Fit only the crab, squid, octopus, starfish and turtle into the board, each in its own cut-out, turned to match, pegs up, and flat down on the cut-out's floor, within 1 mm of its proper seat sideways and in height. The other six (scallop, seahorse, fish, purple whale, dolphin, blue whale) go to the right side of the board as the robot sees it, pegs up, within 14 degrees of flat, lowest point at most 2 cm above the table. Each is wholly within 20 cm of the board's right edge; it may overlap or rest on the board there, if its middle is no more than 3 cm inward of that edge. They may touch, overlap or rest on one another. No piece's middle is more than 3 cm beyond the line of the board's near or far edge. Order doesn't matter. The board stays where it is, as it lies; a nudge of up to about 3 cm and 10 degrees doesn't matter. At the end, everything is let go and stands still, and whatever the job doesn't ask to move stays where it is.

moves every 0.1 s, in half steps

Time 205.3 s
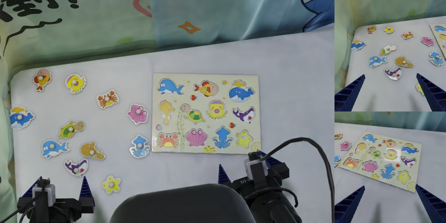C576 R545763285476562575595499531104e580696174 L437759273500556583600501499103e441698153

R492502505500500500460
R483504509498498500460
R444510524494496498460
R413514539492494497460
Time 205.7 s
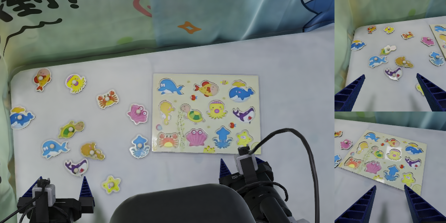C576 R538765288476565572594498533050e575702178 L437759273500556583600501499103e441698153

R380514545490490499468e442586574
R370520542488488497485e441582590
R361518533488488497500
R419510516494494500500e468536556 Le500500500
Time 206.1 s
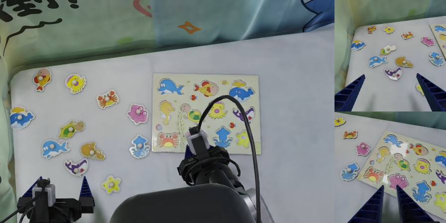C576 R514769296473571566592499539027e562717193 L437759273500556583600501499103e441698153

R419512512494494500500e477530558
R449514506494494496500e488522547 Le500500500
R468500504e508512531 Le500500500
R450516498494494496500
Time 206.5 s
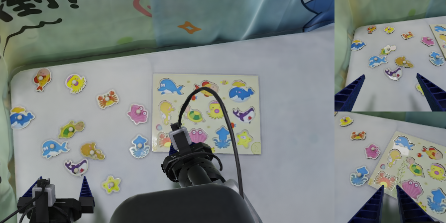C576 R505771297473573562591499541027e560721201 L437759273500556583600501499103e441698153

R446512498494494498500e483514541 Le500500500
R470502498e512510533 Le500500500
R452516500494496496500
R446514498494496498500e481512545 Le500500500
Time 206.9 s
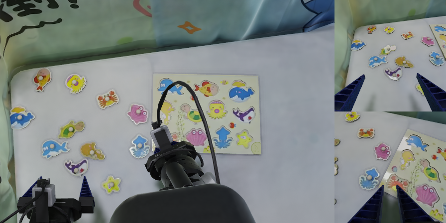C576 R494773297472576559590500543027e557724209 L437759273500556583600501499103e441698153

R436516491494494498500e484510549
R466516493496494496500e497506538 Le500500500
R480502498e508504527 Le500500500
R466514493496496496500
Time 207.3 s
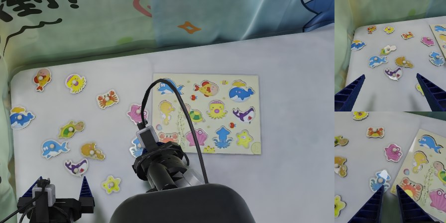C576 R487776296472578556589500546027e556725217 L437759273500556583600501499103e441698153

R457518491496496498500
R467514491e501504540
R492510499e515504535
hold
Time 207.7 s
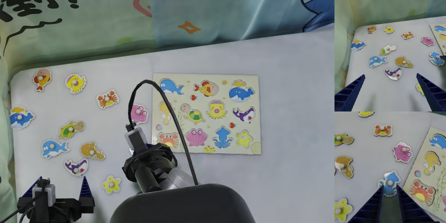C576 R482778295471578555588500547027e554726222 L437759273500556583600501499103e441698153

hold
hold
R498514504
R495526508498498498500
R497530510e513500539
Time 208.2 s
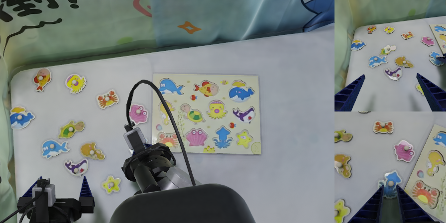C576 R481781295471579554588500547027e554726224 L437759273500556583600501499103e441698153

R497526510e521500544
R500516506
R498508500
R500504500500500500473e512498521
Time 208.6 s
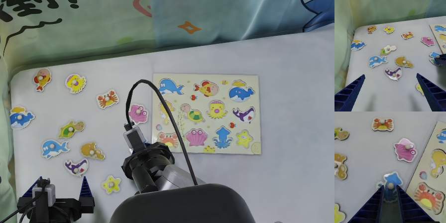C576 R481784296471579554588500547020e557725229 L437759273500556583600501499103e441698153

R500502500500500500473e512498521
R500498502502500500487
R500500500500500500490
R502500500500500500490
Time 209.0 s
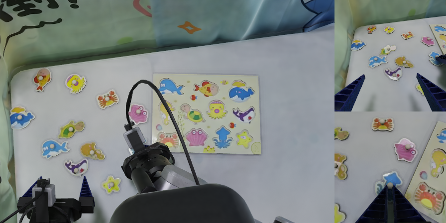C576 R481784296471579554588500548011e558725231 L437759273500556583600501499103e441698153

R502500500500500500490
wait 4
R500488502
R500476502
R506464502
R514460503e523494538
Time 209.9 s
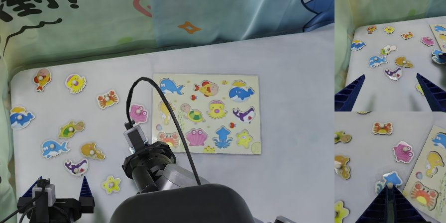C576 R482780296472579554588500547011e560725232 L437759273500556583600501499103e441698153

R546468506498504498490e549490538
R571476510498504496490
R594486509496506498490
R610494510496506498490
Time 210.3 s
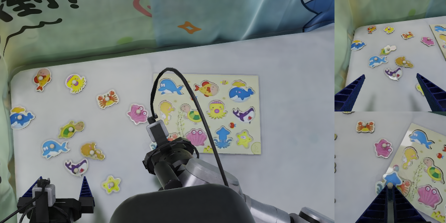C576 R499776298475581553590499544011e573722235 L437759273500556583600501499103e441698153

R616496511494508498490
R615496513494508498490
R615496513496508498490
R615498513496508496490
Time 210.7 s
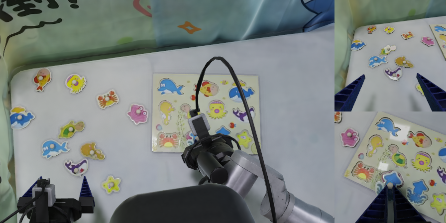C576 R523776300480584550592499539011e590716232 L437759273500556583600501499103e441698153

R600504510496506496490
R587508511496506498490
R554516506e526482480
R530520506e505498482
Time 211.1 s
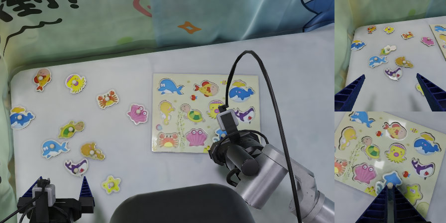C576 R537777301482585549593498537011e599710229 L437759273500556583600501499103e441698153

R510520499
R504518498
R500510500
R498506498
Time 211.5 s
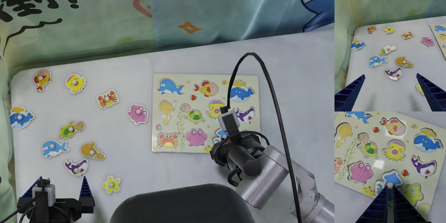C576 R539780301483585549593498536011e599710228 L437759273500556583600501499103e441698153

hold
hold
R500506500
R500512500
R500514500
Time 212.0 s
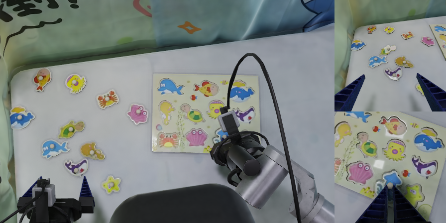C576 R539782301482585549593498536011e599710227 L437759273500556583600501499103e441698153

R500512500
R498506500
R498504502
R498504500
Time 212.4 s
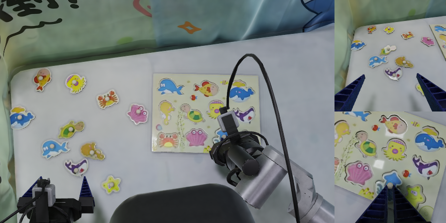C576 R539783302482585549593498536011e598711227 L437759273500556583600501499103e441698153

R498504502502500500490
hold
R498502500502502502490
R498502500504500502490
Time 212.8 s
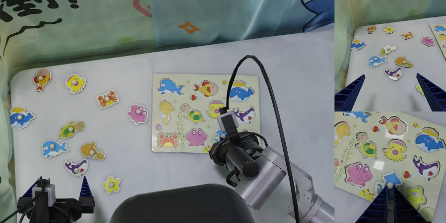C576 R538783302482584551593498536011e598711226 L437759273500556583600501499103e441698153

R500502500504498502490
R500502498504500502490
R502504498504504502490
R500504498504502502490
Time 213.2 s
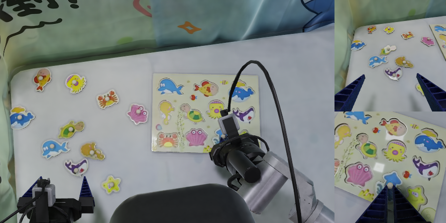C576 R538783302481582554593499536011e598711224 L437759273500556583600501499103e441698153

R500504498504498502490
R502504498506498502490
R504504496506500502490
R502504496
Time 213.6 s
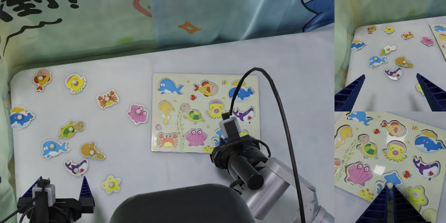C576 R538784302479580557593499536011e599710221 L437759273500556583600501499103e441698153

hold
hold
hold
R502502500500500500516
R502502500500500500516
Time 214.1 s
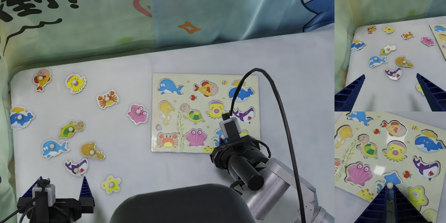C576 R538784302479580557593499536019e599710221 L437759273500556583600501499103e441698153

R500500500500500500512
R500500500
hold
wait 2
R500488500
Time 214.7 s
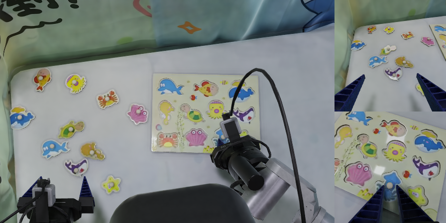C576 R538784302479580557593499536025e599710221 L437759273500556583600501499103e441698153

R500478500
R490466497500498500500
R482460495500494500500
R447466482502480500500
